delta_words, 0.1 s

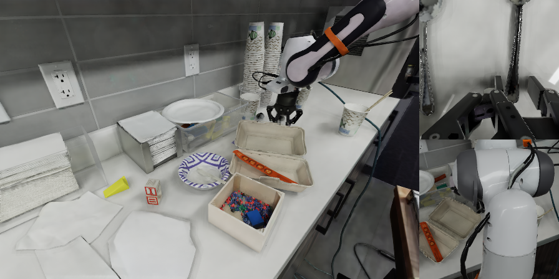R 296 415 737, 1 100 0, 95 0 -30, 35. Camera 430, 0 54 84, 100 0 0

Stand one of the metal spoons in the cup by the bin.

R left 1 down 9 away 2 tipaway 0
